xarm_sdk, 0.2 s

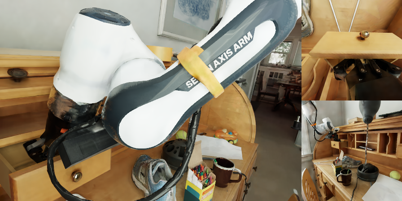R 729 261 189, 46 -3 -89, 6 100 0, 17. Camera 359 468 451, 52 -82 -25, -83 -55 10
arm.set_servo_cartesian([729.4, 261.1, 189.0, 180.0, 27.5, 176.6])
arm.set_gripper_position(175)

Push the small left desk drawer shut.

arm.set_servo_cartesian([728.6, 260.8, 190.4, 180.0, 27.3, 176.5])
arm.set_gripper_position(180)
